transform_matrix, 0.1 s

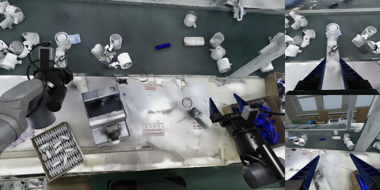R 337 -214 142, 95 15 -29, 16 -99 -1, 103. L 480 404 75, 72 0 -69, 0 -100 0, 45. Camera 144 212 824, 28 -16 -95, -5 -99 15
right matrix: 0.287 0.156 0.945 0.337 0.035 -0.988 0.152 -0.214 0.957 -0.011 -0.289 0.142; gripper: 0.103
left matrix: 0.690 -0.002 0.724 0.480 0.002 -1.000 -0.005 0.404 0.724 0.005 -0.690 0.075; gripper: 0.045

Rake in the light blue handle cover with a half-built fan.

left matrix: 0.689 0.032 0.724 0.493 0.025 -0.999 0.021 0.401 0.724 0.004 -0.690 0.074; gripper: 0.000
